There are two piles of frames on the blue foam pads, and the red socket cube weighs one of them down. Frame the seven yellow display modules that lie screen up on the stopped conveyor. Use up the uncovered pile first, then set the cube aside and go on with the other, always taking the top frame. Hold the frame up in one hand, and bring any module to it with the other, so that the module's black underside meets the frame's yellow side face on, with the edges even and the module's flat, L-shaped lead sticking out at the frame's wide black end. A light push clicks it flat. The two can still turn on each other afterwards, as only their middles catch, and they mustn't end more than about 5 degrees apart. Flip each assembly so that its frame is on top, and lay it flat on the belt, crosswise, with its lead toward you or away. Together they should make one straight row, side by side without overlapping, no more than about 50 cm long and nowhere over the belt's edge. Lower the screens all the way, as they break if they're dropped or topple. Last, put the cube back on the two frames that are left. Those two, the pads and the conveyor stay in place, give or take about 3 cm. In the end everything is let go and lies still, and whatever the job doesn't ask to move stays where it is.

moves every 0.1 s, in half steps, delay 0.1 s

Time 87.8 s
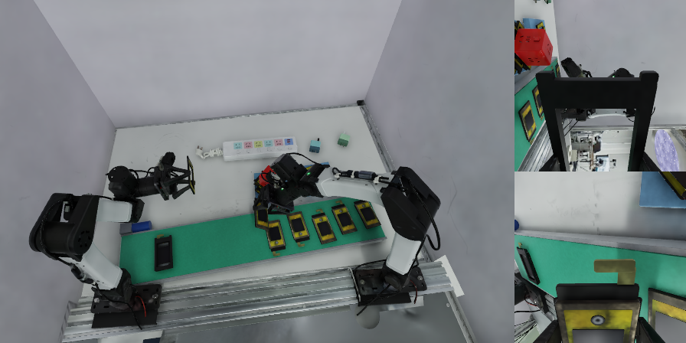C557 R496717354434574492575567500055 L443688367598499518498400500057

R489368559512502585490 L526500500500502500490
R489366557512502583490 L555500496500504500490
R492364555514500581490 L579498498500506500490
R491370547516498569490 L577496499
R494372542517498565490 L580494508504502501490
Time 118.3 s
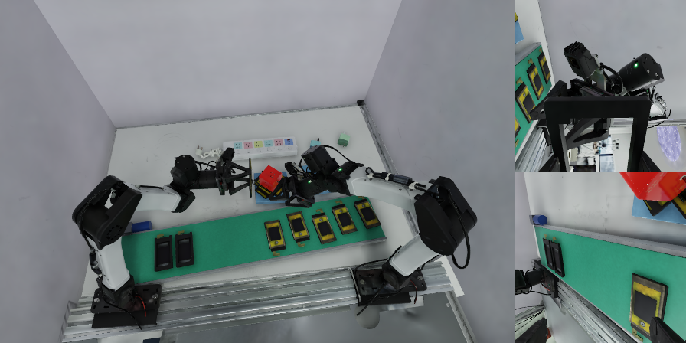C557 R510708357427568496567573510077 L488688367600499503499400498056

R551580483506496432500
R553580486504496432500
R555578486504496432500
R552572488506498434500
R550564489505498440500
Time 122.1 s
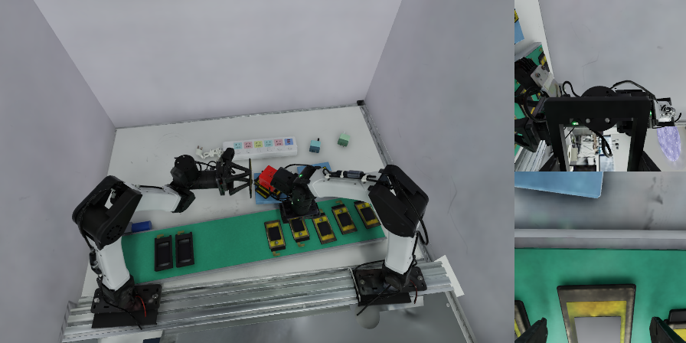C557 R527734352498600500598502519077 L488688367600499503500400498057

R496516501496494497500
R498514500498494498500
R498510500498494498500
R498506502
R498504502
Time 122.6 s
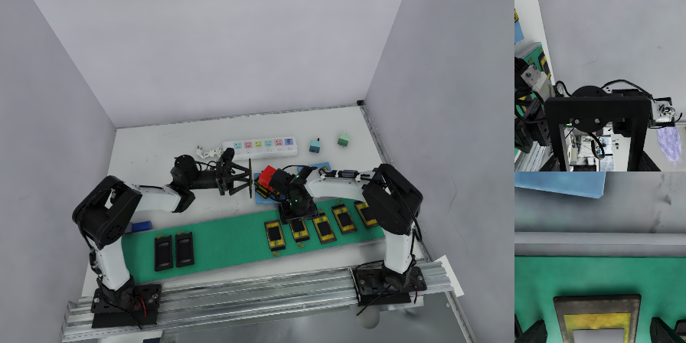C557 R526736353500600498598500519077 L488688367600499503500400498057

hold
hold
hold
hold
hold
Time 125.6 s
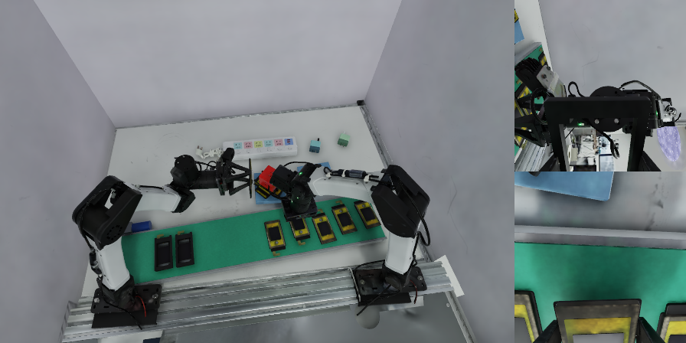C557 R525730353496600500598504522055 L488688367600499503500400498057

R468422528495508558490
R461426529497506564490
R458430524496506568490
R454428523496504570490
R449426527497504572490
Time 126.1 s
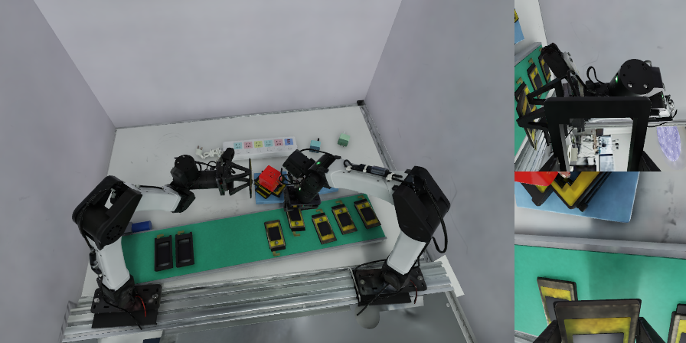C557 R522722357470595498594530515055 L488688367600499503500400498057

R447420529499502575490
R447416529499502575490
R447412529499504577490
R447406531501504577490
R449404529501504577490
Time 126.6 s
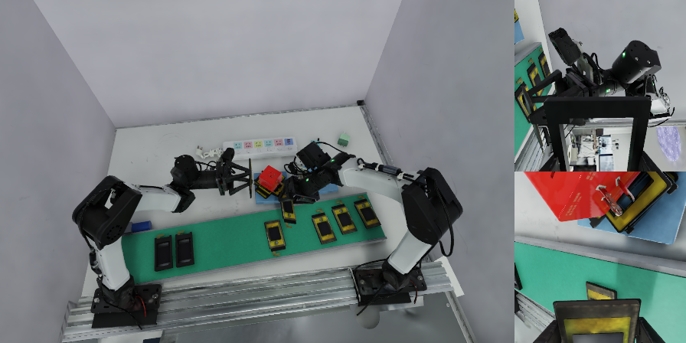C557 R515715362438578497578562508055 L488688367600499503500400498057

R449398531500504579490
R449394533502504579490
R453390533502504579490
R455386534504504580490
R457386532504502580490
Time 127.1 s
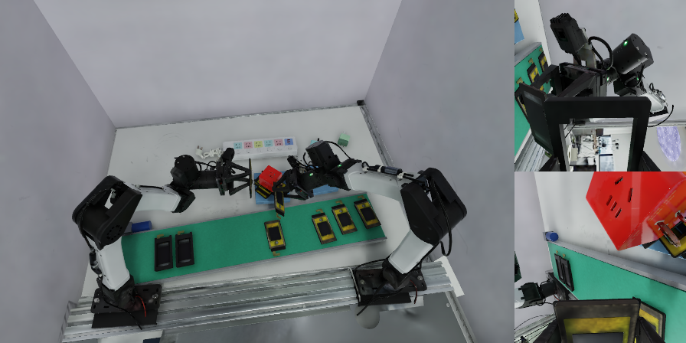C557 R508708367415553500553585501055 L488688367600499503500400498057

R461386533504502580490
R463392533505500578490
R466400527506498572490
R466400521506498568490
R470406512510496554490
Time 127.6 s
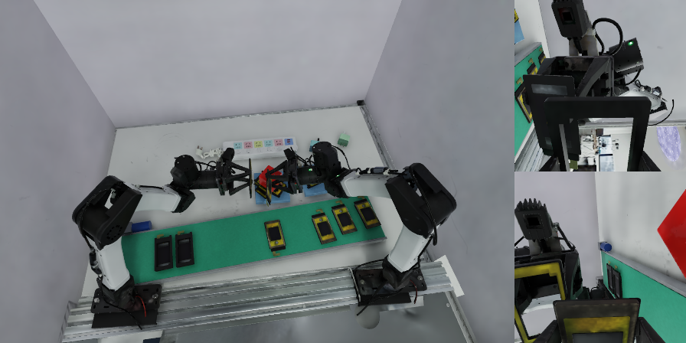C557 R501700374402521505520598495055 L488688367600499503500400498057

R475414502512496542490
R481426493514494530490
R480434487513492524490
R483446491511494520490
R482452495512496516490
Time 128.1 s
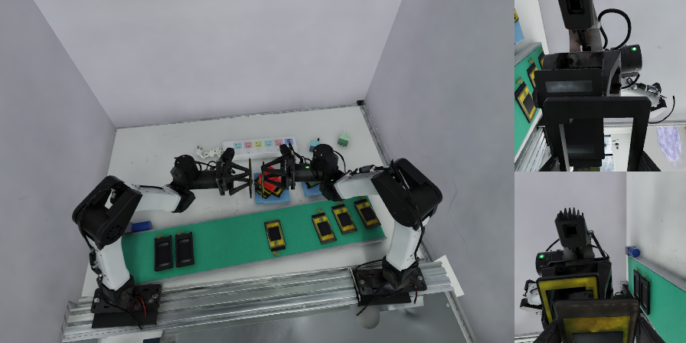C557 R497694375400508505507600495055 L488688367600499503500400498057

R482452497512496514490
R484450500512498514490
R488448502514498514490
R493450505514500514490
R495450505514500512490
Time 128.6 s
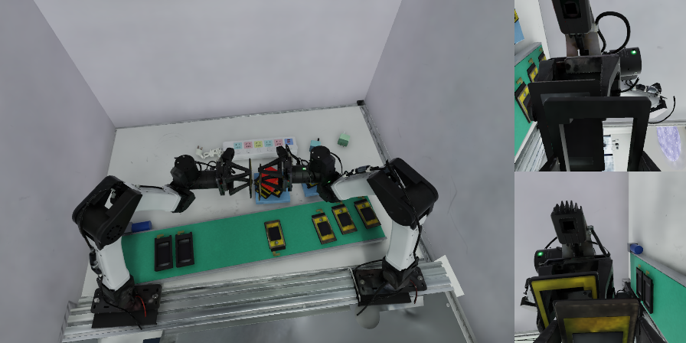C557 R495695374400507504507600494055 L488688367600499503500400498057

R495450505514498512490
R495450503514498512490
R495452503512498512490
R498464500509498509490
R500476498505498505490
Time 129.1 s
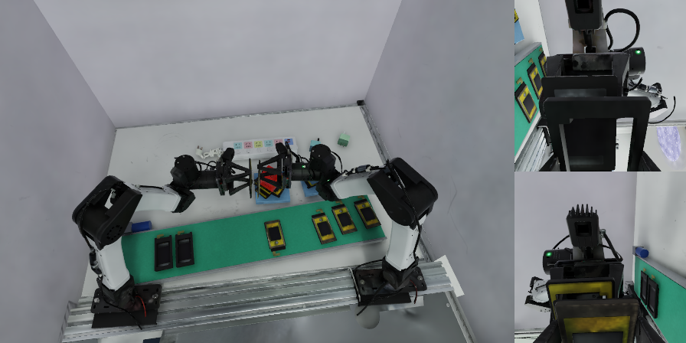C557 R494691375400503504503600499055 L488688367600499503500400498057

R501484496
R503488496
R503490496
R503490496
R501494496
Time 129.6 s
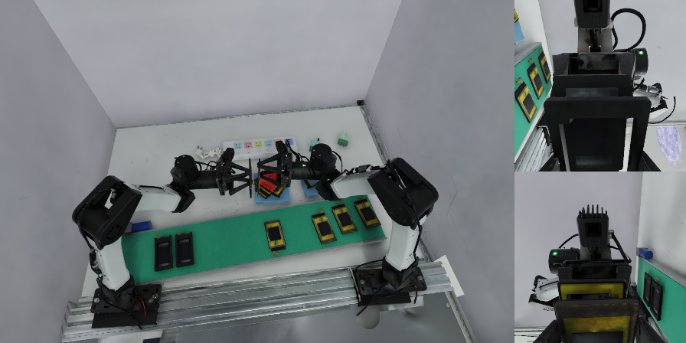C557 R494689375400501504501600500055 L488688367600499503500400498057

hold
R500504498
R500506500
R500506500
R500506500
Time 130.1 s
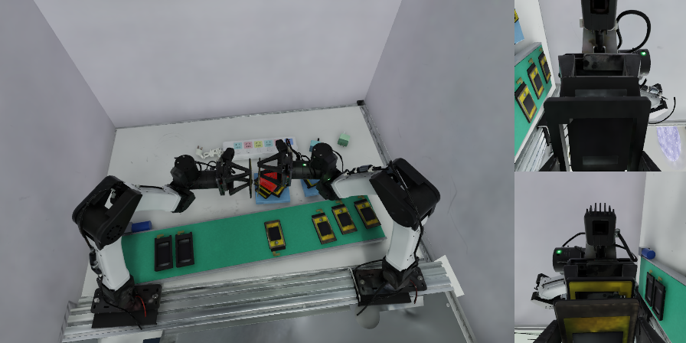C557 R494688375400501504501600501055 L488688367600499503500400498057

R500506500
R500504502
hold
hold
hold
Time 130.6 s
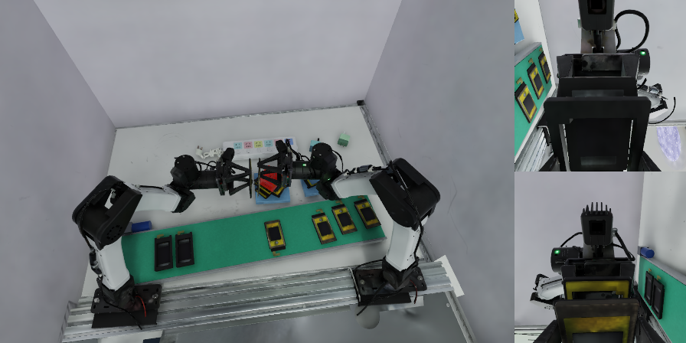C557 R494688375400501504501600500055 L488688367600499503500400498057

hold
R498502498 L502498500
R497502495498500500490 L502500498
R497502493
R495504493 L502500498
R493502491498498502490 L505500495
R493502491 L507500493500502500490
R494502489 L507500491
R494502489498498502490 L510500487500504500490
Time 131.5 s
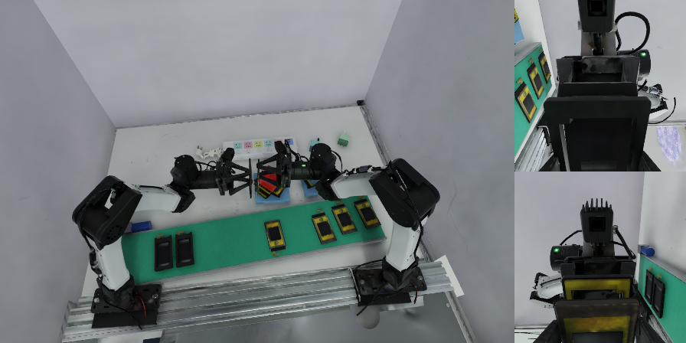C557 R493688373400501503501600500055 L488688367600499503500400498057

R489502482498496500490 L515500480500506500490
R485504478498494500490 L522500473500508500490
R482504473498492500490 L525500469500510500490
R482504471498492500490 L525500469500510500490
R479502466498490502490 L525498469500508500490
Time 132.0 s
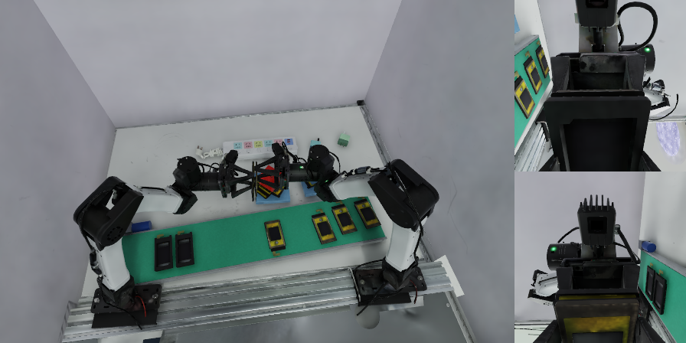C557 R491689371400502500502600500055 L490688364600499500499400498057

R473500462498490502490 L529496466502510498490
R467500453498486502490 L537496457502512498490
R460498443500484502490 L544494448502516498490
R462498444500484502490 L542494450502516498490
R462498444500484502490 L542494450502516498490
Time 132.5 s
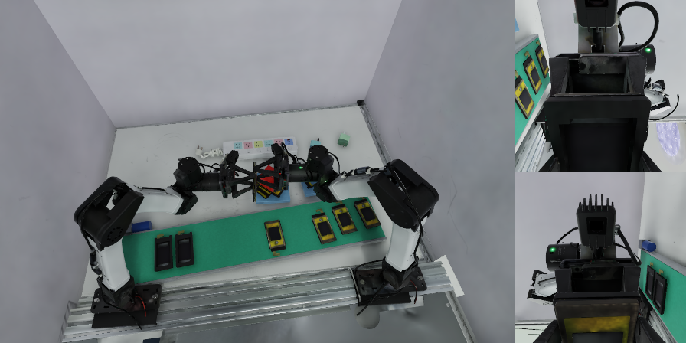C557 R491688371400501500501600499055 L491688364600499500499400499057

R469498453498486502490 L534496459502512498490
R475500462498488502490 L527496466502510498490
R479500466498490502490 L523498471500508500490
R482500471498492502490 L520498475500508500490
R482502471498492502490 L520498475500508500490
R485502476498494502490 L517498478500506500490
R489502480 L513498484
R492502485498496502490 L510500489500504500490
R494502489 L507500491
R494502489 L507500493
R494502489 L507500491
R494502489 L507500491
R494502489 L507500491
R494502489 L507500491
R496502489 L507500491
R496502489 L507500491
R496502489 L507500493
R496502489 L507500493
R496502489 L507500493
R496502489 L507500493
R496502489 L507500493
R496502489 L507500493
R500502498500500500514 L500500500500500500490
R505502507500502500514 L495500505
R508502513500504500512 L495502505
R513504522500506498500 L495504505
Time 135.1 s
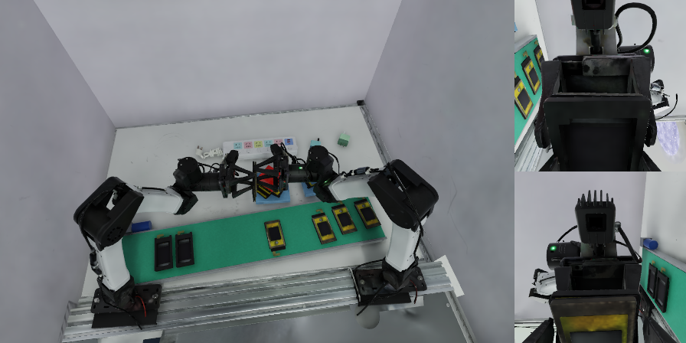C557 R491688370400501498501600499067 L491687364600499500499400498057

R531506539500512498500 L495504505
R545508549501516496500 L497504506
R563514554505516493500 L491504505
R579520556512514490500 L485504504
R582530549523510481500 L465508501499496508490
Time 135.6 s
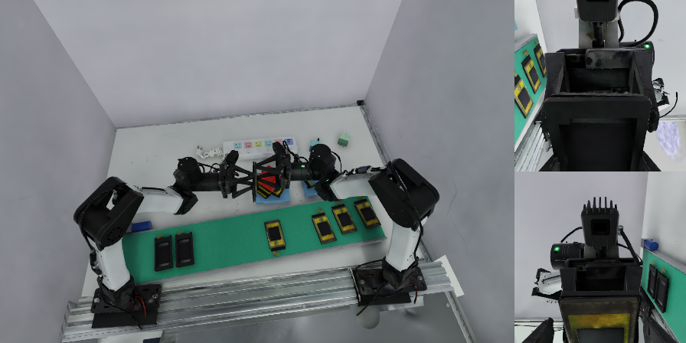C557 R495687374400500500500600501067 L491688364600499499499400498057

R581542538532504472500 L448514494498496516490
R574552529537500467500 L425522485498494526490
R571560527538498463500 L414518479501494535490
R557552525529498468500 L431520478502498531490
R553546524531496468500 L430536469497498536490
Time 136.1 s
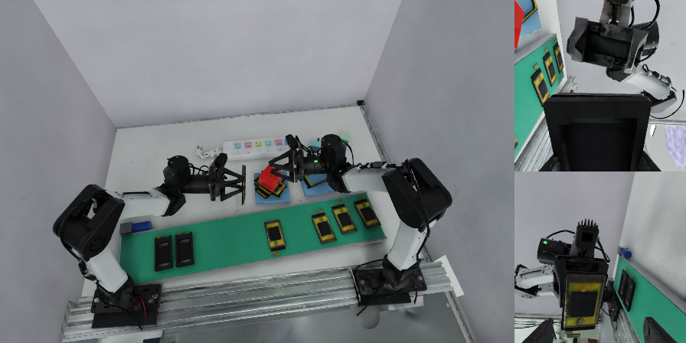C557 R505693379401513501513597521067 L479688362599511504512401499057

R555540522531494468500 L426556465492500541490
R554536520529496470500 L429564463490500541490
R560536519529494470500 L423558462492498543490
R562538515529492468500 L417558457491498545490
R558536515525492469500 L425554461490498541490
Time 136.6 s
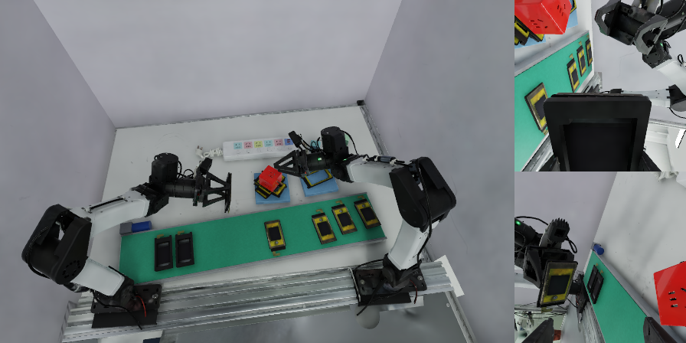C557 R510697382404527499524589540067 L468694356595532504532405501057

R560538515527492468500 L419552462492498543490
R563544511526490463500 L417550459491498545490
R559548511521492465500 L426542465494498540490
R563552513522492463500 L422532464496498540490
R567562512520490461500 L420530464496498542490
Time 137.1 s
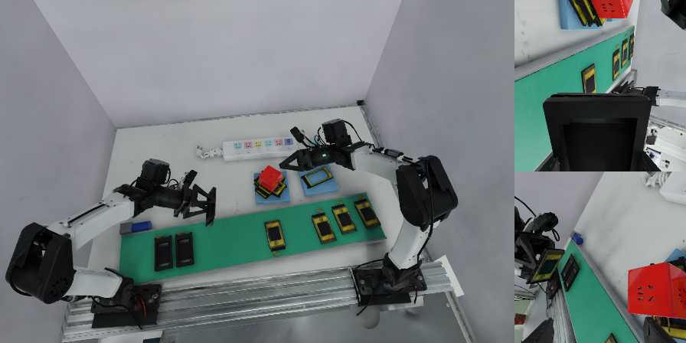C557 R514698384407538498530577557067 L456701350585552504552415506057

R563564509516492462500 L427526471496498538490
R567566512514490460500 L422528468496498542490
R570566508514486458500 L418530464494498544490
R566560508512488461500 L426526467494500538490
R570562506514486460500 L420526464494498540490
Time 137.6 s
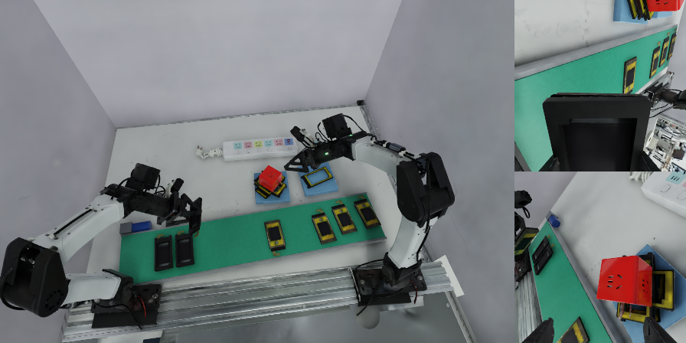C557 R519702387414552498535561571067 L443706344571570504570429509057

R572564503512484457500 L416528463494498542490
R568558502510486461500 L424524466494498540490
R570556504510484459500 L419528462494498542490
R575558501510482457500 L413532457492498543490
R571554500508482461500 L421530460490498539490
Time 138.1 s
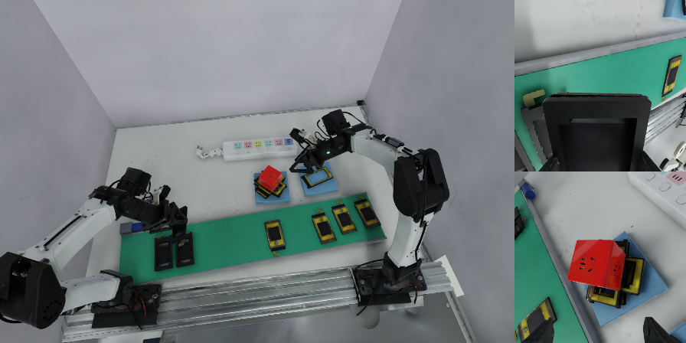C557 R524707390425566498536542583067 L430710339552585506585448510057

R573556501508480461500 L414536453488498543490
R577556499508478459500 L411544446485498546490
R573552497506480462500 L419542449486498542490
R575550497506478460500 L413540447485496544490
R578550495506476458500 L409540448485496544490
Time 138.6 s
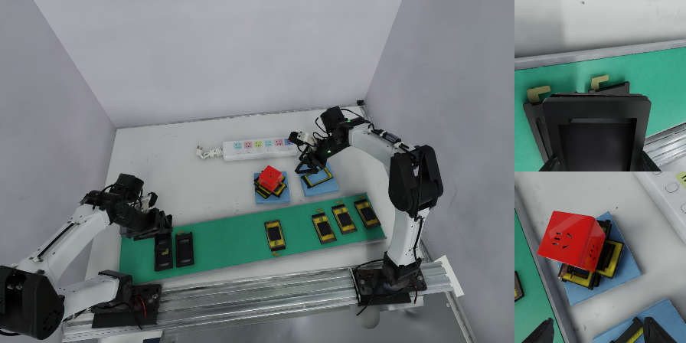C557 R529711393437577499530526592067 L417714334532595505594468513057

R576548495504480462500 L416536451486496540490
R580550496504476458500 L413540447486496542490
R583554496503472454500 L411540446485496546490
R576546495500476462500 L428534453486496536490
R580548494500474460500 L439534461487498530490
